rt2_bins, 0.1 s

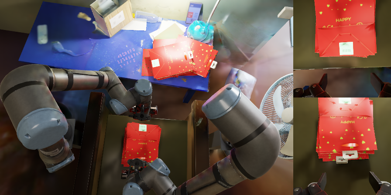R -189 43 147, 22 -1 -98, -9 -100 -1, 87. L 113 16 142, -16 1 -99, 9 100 0, 87. Camera -155 -7 1258, 31 1 -95, 1 -100 0

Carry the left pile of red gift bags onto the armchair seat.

1 128 128 128 128 128 128 1 128 128 128 128 128 128 1
